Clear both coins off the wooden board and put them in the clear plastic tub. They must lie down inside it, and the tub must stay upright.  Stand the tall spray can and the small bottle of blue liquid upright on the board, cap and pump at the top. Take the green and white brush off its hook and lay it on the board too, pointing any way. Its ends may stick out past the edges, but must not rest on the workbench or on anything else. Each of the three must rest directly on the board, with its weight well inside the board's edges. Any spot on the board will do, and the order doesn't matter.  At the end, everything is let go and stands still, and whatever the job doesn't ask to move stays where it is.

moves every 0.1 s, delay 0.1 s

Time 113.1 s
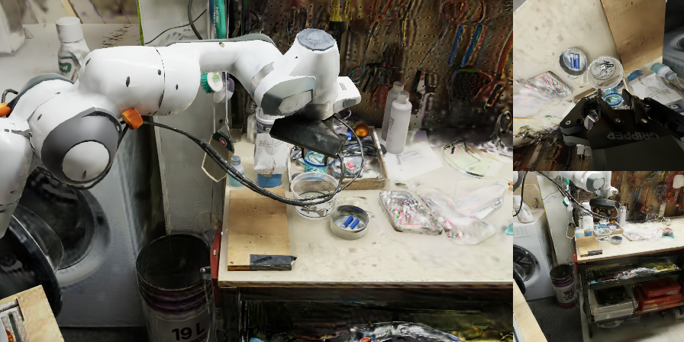C537 R534688517509594532410494543057e425615435

R451471481531483485517
R449475486531488483524
R448480492532492483517
R446489500531499484508
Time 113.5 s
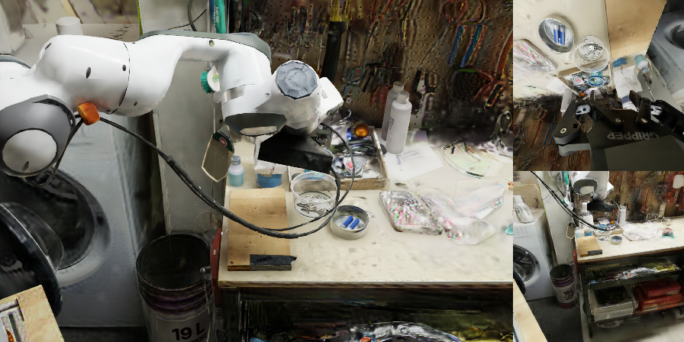C537 R523677518510574566403493522084e413603425

R445496505530505485500
R452503503523508488500
R460508499517510491500
R474509490508509494500
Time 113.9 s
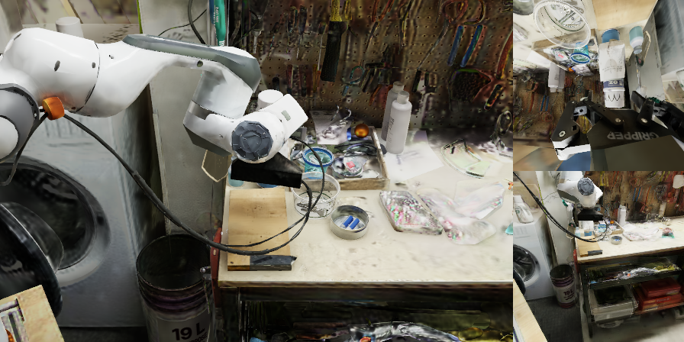C537 R510672525516545588402496519088e402598422

R485509484502507496500
R493508482498506497500
R496507482497506498500
R497507483497506498500
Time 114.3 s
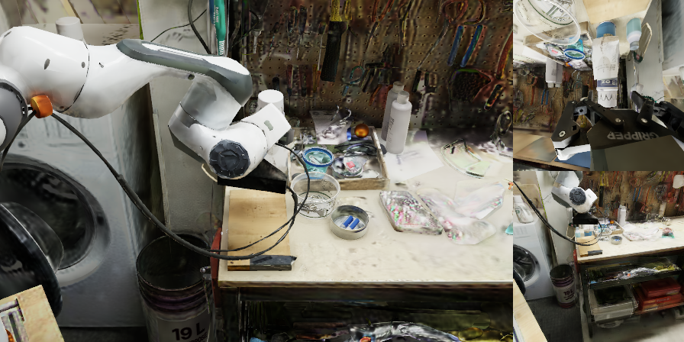C537 R505673527519539590402498521088e399596422

R497508483497506498500
R495507485497504499500
R495506490498502499500
R497503494
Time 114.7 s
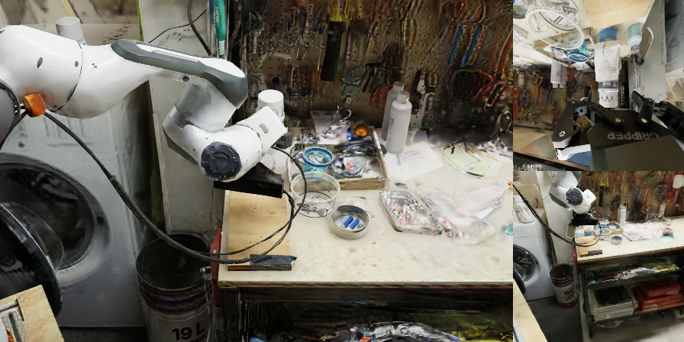C537 R505674523523540589403500525088e396596422

R499501498
hold
R502500502
R502500502
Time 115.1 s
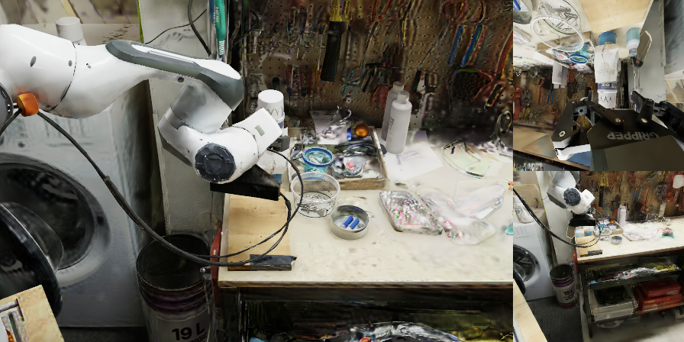C537 R504674522524541588403500526088e395595421

R502500502
R502500502
R502500502
R502500502
R502500502
R502500502
R502500502
R502500502
R502500502
R502501502
R501501501
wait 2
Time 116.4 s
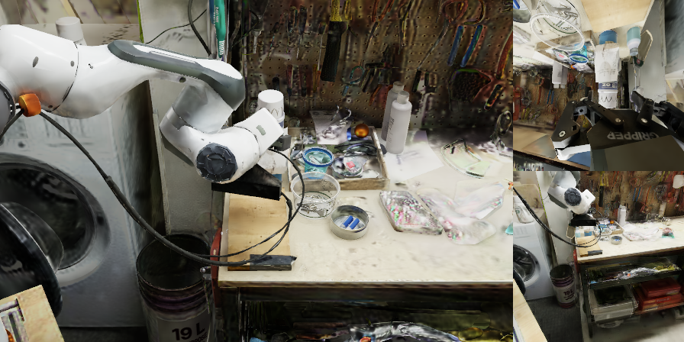C537 R505674522524540588403500526088e395595421

hold
hold
R502502512
R504504523
R507507534499501501500
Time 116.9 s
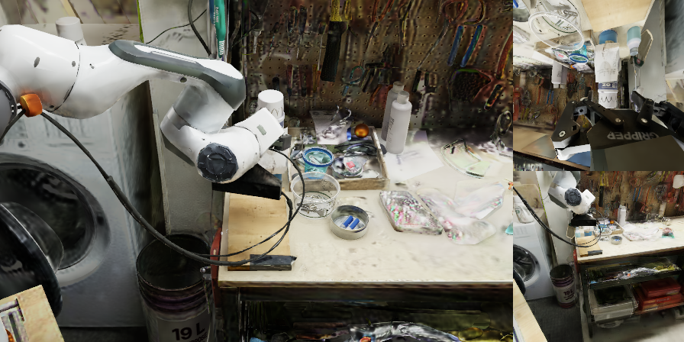C537 R505674523523540589403500525088e396596422

R510510541
R512510542
R513510540
R514508535
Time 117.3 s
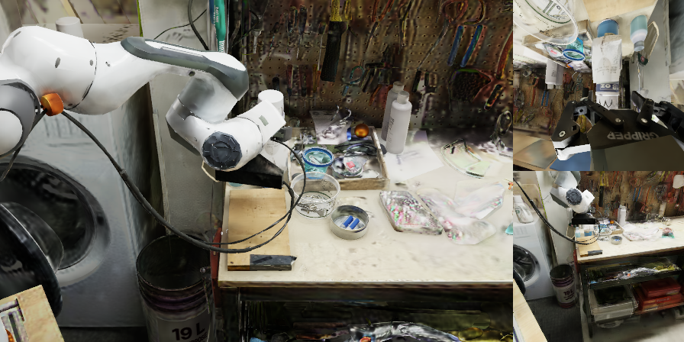C537 R506676534523541588403501525088e402598425

R514507532
R511505523
R508504516
R506503509
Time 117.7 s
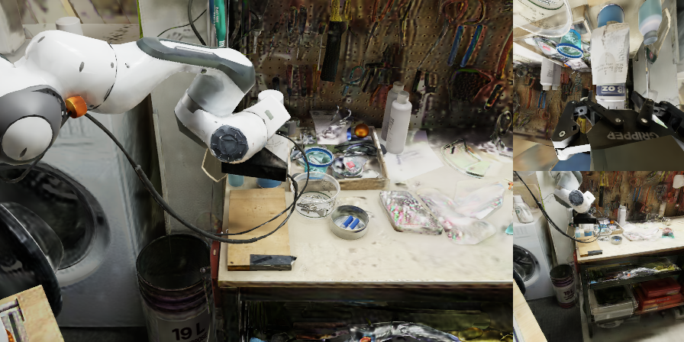C537 R509678542523540589403500525088e409601428

R504502505
R502501503499501500460
R501501502499501500460
R500501502499501500460
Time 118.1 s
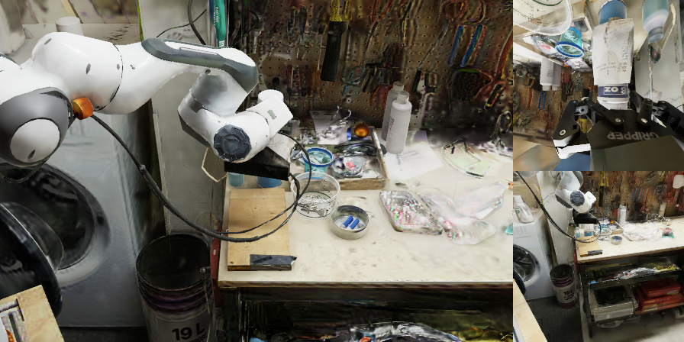C537 R510678544523540589403500526080e410602428

R499501501499501501460
R500502501499501501460
R500502500499500501460
R500502500499500501460
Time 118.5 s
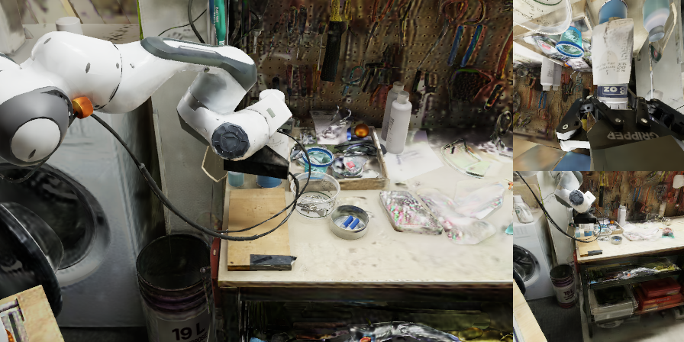C537 R510678544524540588404500526068e410602429

hold
hold
R499502499
R499502499
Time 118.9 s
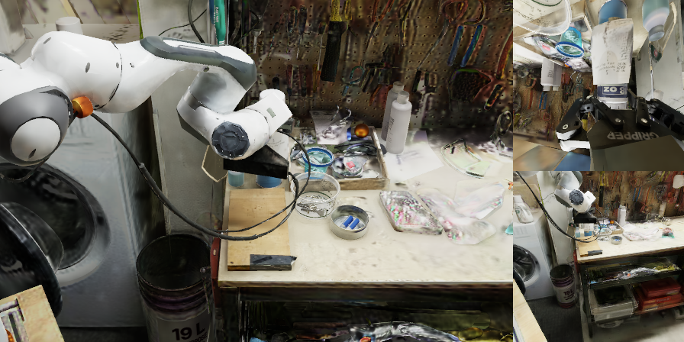C537 R510678544524541588404499527068e410602429

R499502499
R499502499
R499502499
R499502499
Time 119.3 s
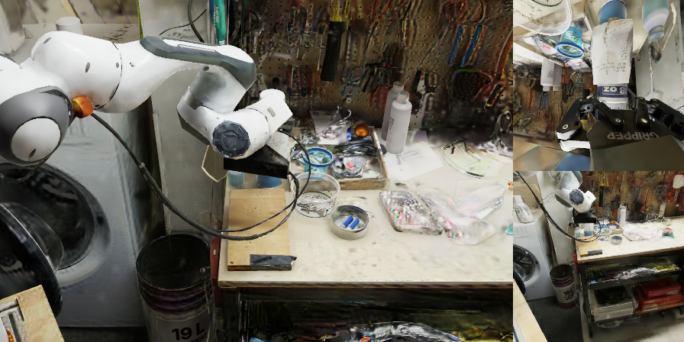C537 R510678544524541588404500527068e410602429

R499502500
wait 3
R499490500
R499478500
R498463497
R498448493501502499490
R494445478502506498490
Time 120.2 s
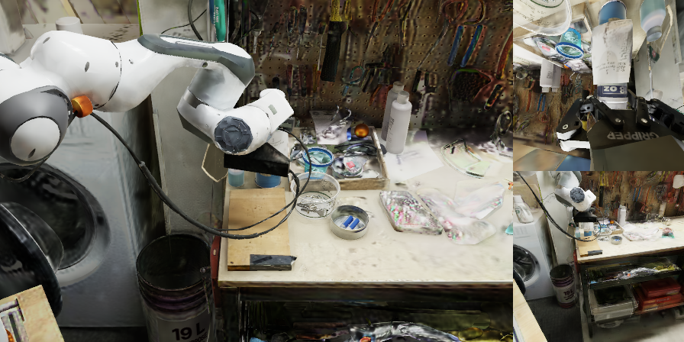C537 R510677544523543587403499526068e409602429

R489447463503510498490
R481459440502515498490
R475469422503520498490
R477475409502522498490
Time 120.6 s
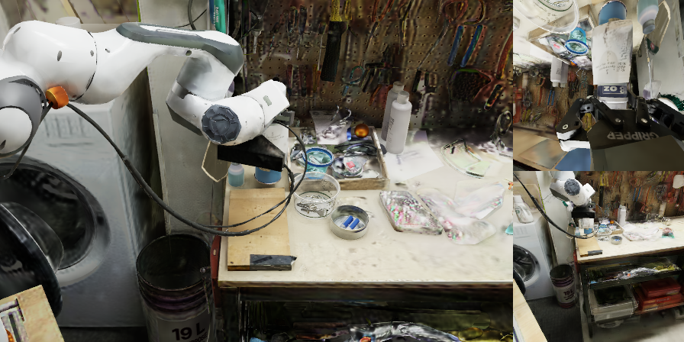C537 R509669535530543585406498535068e400598426

R481477401502523496490
R492478399502522496490
R502479401502522495490
R508480411502519495490
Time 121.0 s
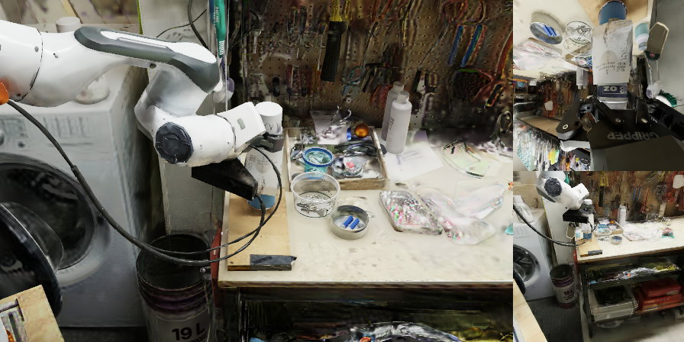C537 R507669509548545575416497555068e384593420

R511481421502517495490
R508485443503513495490
R505488460503510495490
R501492477502506495490
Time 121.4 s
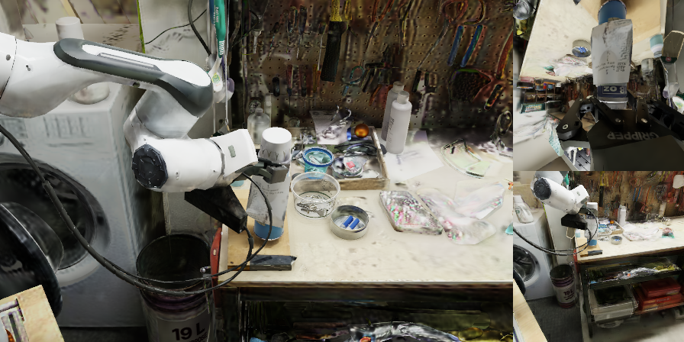C537 R511670487560545566426498568068e376592417

R500493485502504495490
R500494491502503494490
R501495493502502494490
R502497494502502495490
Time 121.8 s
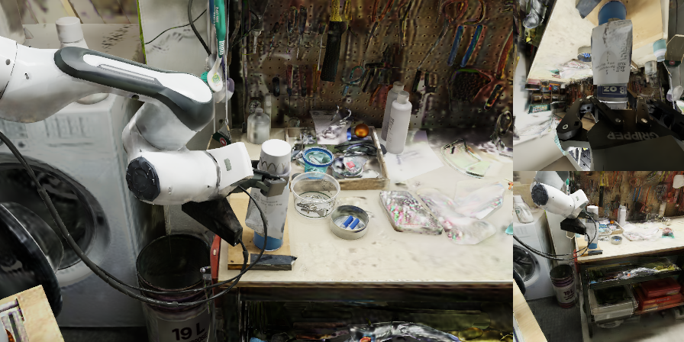C537 R511673483562545565429498570068e376592417

R502502494502501495490
R502502495502501496490
R502502495501501497490
R502502495501500497490
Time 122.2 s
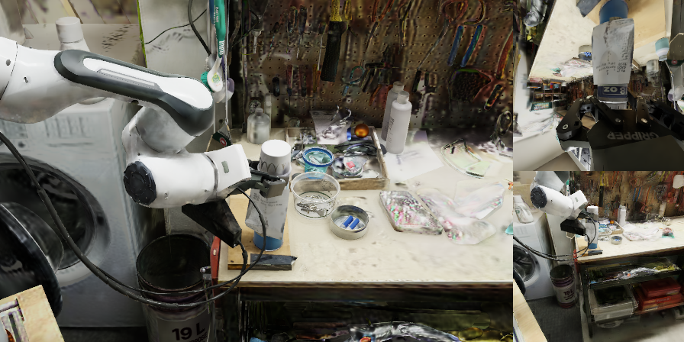C537 R511673483563543564429499571068e376592417

R502502495
R502502495
R502502495
R501502495
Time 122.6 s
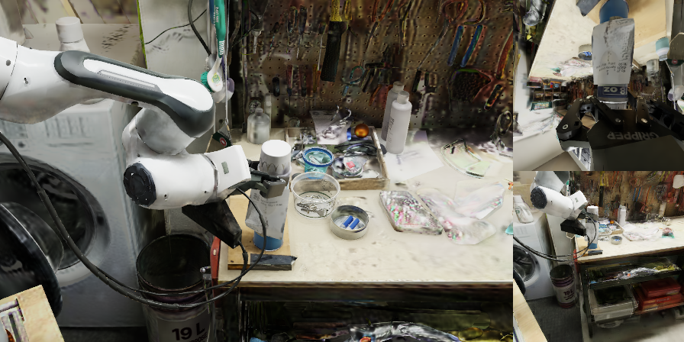C537 R511673483564542565429498571068e376592417

R501502495
R500502496
R500502496
R500502496
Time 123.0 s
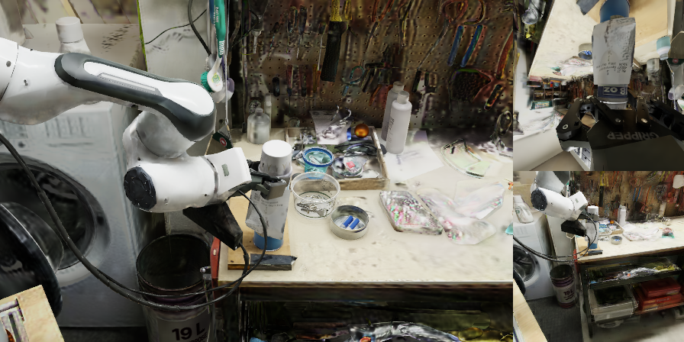C537 R511673483564541565429498570068e376592417

R500502496499501499520
R500502496499501499520
R500502496499501499520
R500500497499501499513
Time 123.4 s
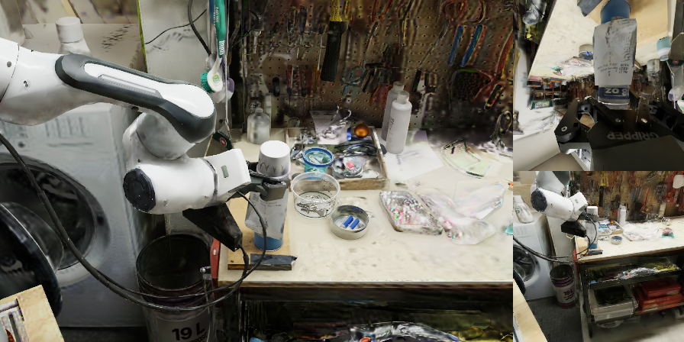C537 R511674482564541565429499571079e376592417

R501495501
R500493503
R500492503
R501492502
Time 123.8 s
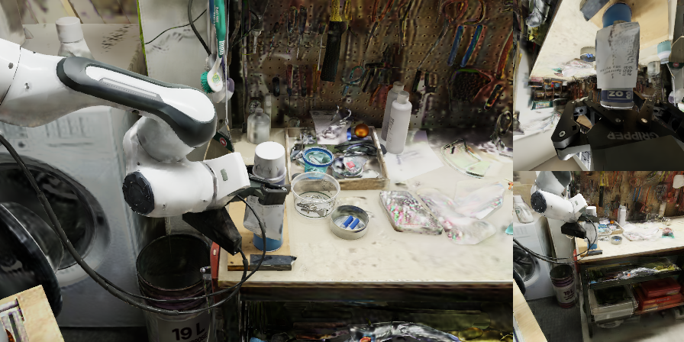C537 R511676481564542564429500571088e376592417

R501493501
R500495500
R500498499
hold
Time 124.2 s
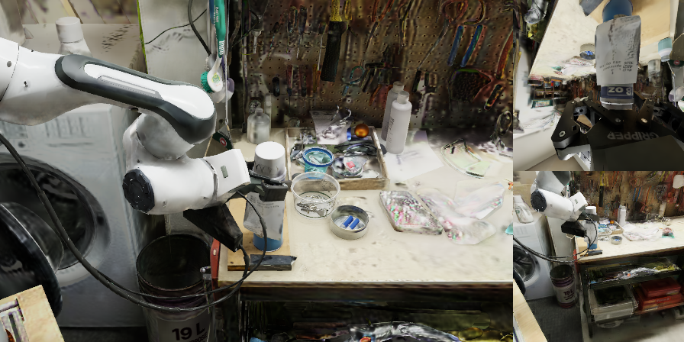C537 R512674482565541564429500571088e376592417

R492495492
R486491486
R472481475
R461474465
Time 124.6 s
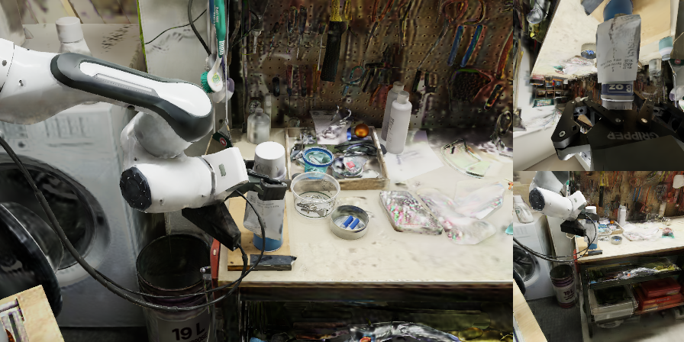C537 R511672480566540564430501572088e373592416

R454465473501497500494
R450459486503495499494
R451454513505492498485
R454452534507490498489
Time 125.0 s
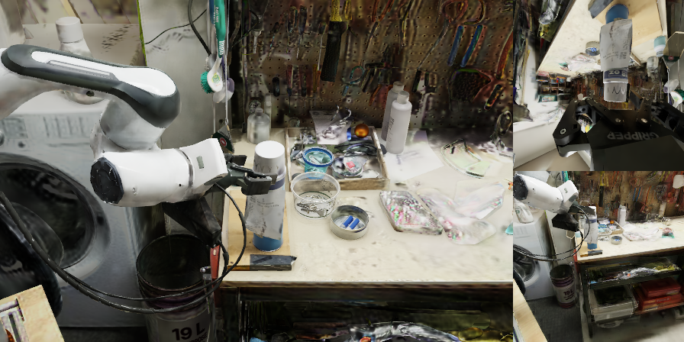C537 R503661473567539563431502572081e358594413

R458450549507488498479
R462451557507487498488
R467452562506486498476
R472452566506486498486
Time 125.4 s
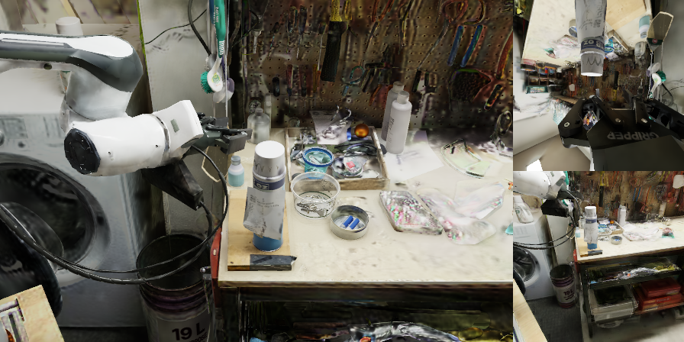C537 R492644485564531570426501567059e346597410

R476454569506485498487
R479457572506484499495
R483462576505483499500
R487466579505483500500
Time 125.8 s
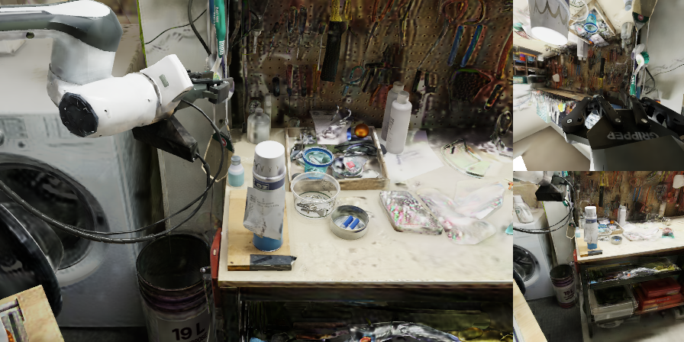C537 R483628505556524580418502557045e345597409

R492471580504483501500
R495474579504483501500
R499481567503485502500
R501486555502487502500
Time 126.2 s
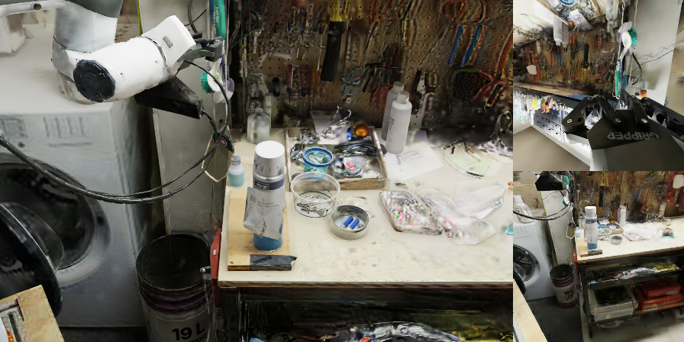C537 R477618526544518588411502545045e352595412

R504494536501491502500
R504499522500493501500
R503502513500495501500
R501503509499495501500
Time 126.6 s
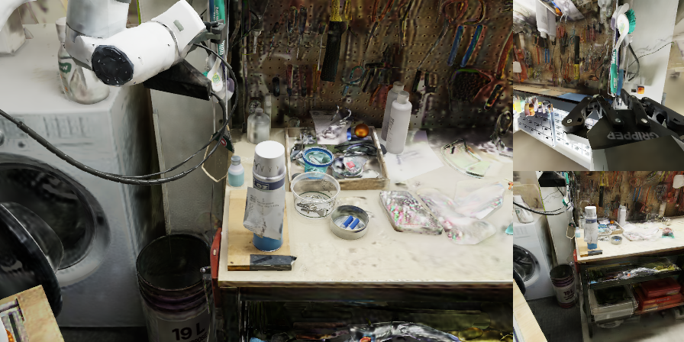C537 R478614535539517591408500540045e359593414

R500504508499496501500
R500504508499496501500
R501504506499496501500
R501503504
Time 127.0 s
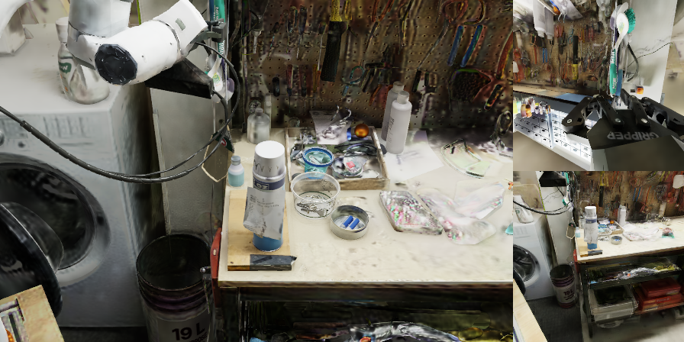C537 R478614537537517591407501538045e360593415

R502501501
hold
hold
R498499499
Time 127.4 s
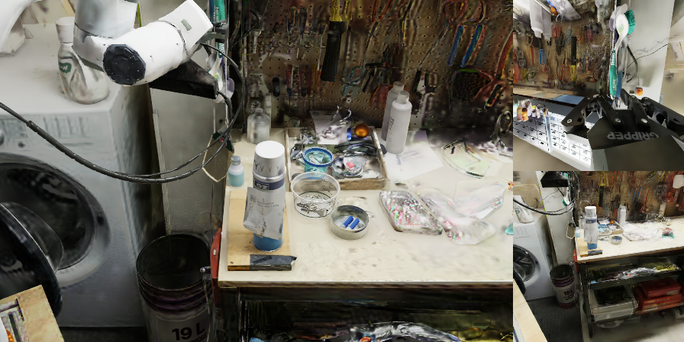C537 R479615537535518592407500536045e362593415

R498499499
hold
hold
hold
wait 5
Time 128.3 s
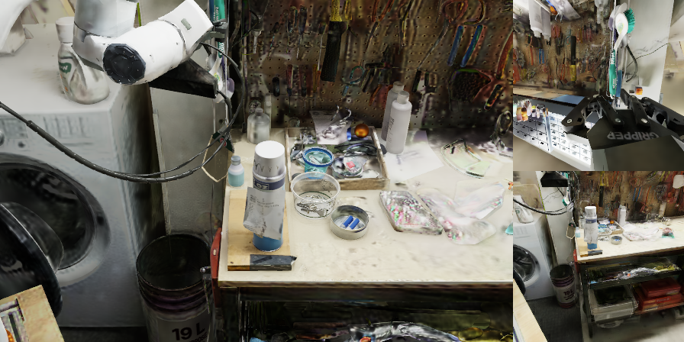C537 R478615538535518592407500535045e362593415

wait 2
R500502499
R500502499
R498510505
R497517511
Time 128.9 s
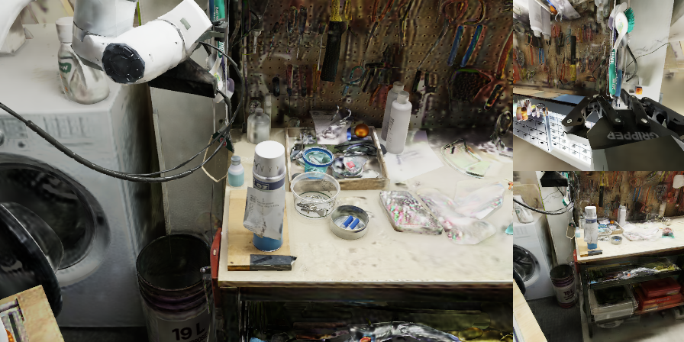C537 R478615537535518592407500535045e362593415

R496522519
R497525526
R503521528
R509516527
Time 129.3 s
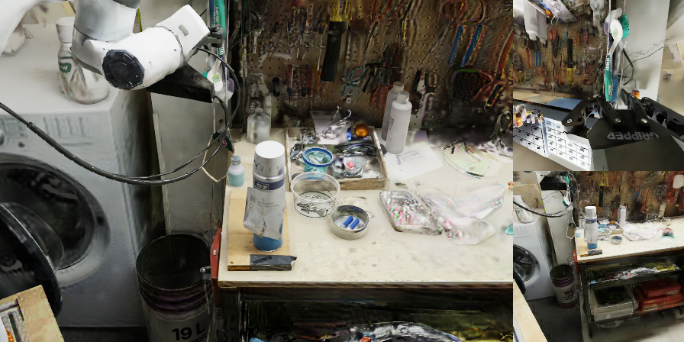C537 R475620541533518593406499534045e363593416

R514509528501503499500
R517504529501503499500
R518502530501503499500
R518502530501503499500
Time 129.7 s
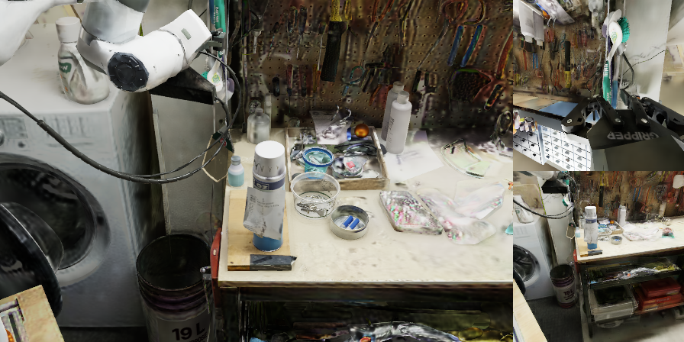C537 R476624547533519592406499534045e368593418

R518503529501503499500
R517503528501503499500
R515503523502503499500
R513501518502503499500
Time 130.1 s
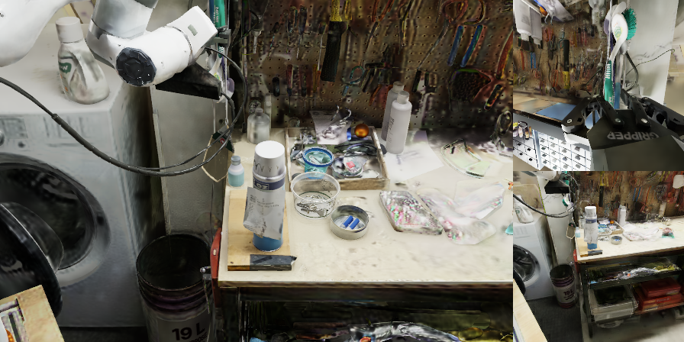C537 R479625553534519592406500534045e374593421

R511501513
R509500510
R507500508501502500460
R506500508500502500460
